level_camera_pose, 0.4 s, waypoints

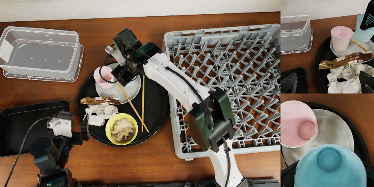R -62 774 391, -30 92 27, 68 0 74, 75. L -229 753 214, 13 33 93, 99 1 -15, 86. Camera 894, -1 93 36, 100 1 0
R485694348470592527568500574075 L443688304513533593599501485086

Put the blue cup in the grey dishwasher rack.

R498678351468586541575497566070 L445686307531542585589517459072
